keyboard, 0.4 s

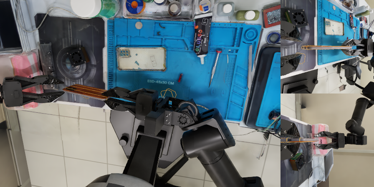R -231 615 -225, -98 20 6, 6 0 100, 8. L -395 641 -215, 79 61 -5, -7 0 -100, 28. Camera 733, -18 93 -32, 98 19 0

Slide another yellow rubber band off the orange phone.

R> x8 L> d14 f11 s1 x5
